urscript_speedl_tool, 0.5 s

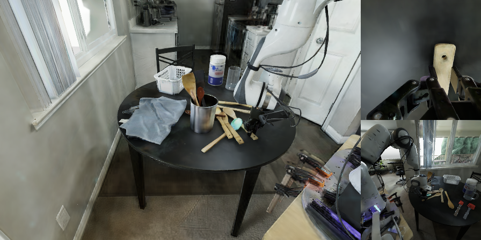R 370 602 775, -2 100 8, -94 1 -35, 24. Camera 616, 1 56 83, 100 -1 0

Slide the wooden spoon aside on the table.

speedl(in_tool([0.017, -0.001, -0.001, 0.00, 0.00, 0.00]), a=5)
rq_move(254)
